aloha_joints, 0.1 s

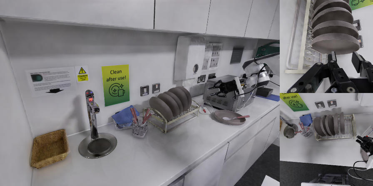R joints -59 22 7 -94 67 96 -9, 573 -358 239, 69 63 -36, 45 2 89, 36. Camera 142 627 555, 75 -58 -33, -61 -79 0
[-1.027, 0.385, 0.124, -1.649, 1.174, 1.677, -0.163, 0.41]

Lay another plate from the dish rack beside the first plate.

[-0.988, 0.574, 0.204, -1.408, 1.231, 1.611, -0.446, 0.40]
